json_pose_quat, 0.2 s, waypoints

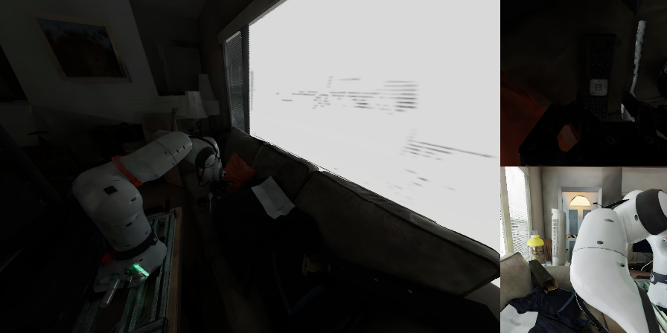R 365 559 -10, -2 6 -100, -99 12 2, 65. Camera 270 -455 794, 31 82 -48, 93 -36 0
{"arm": {"position": [0.365, 0.559, -0.010], "rotation": [0.014, -0.661, 0.750, 0.029], "gripper": 0.065}}

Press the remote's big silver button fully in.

{"arm": {"rotation": [0.012, -0.662, 0.749, 0.031], "gripper": 0.061}}
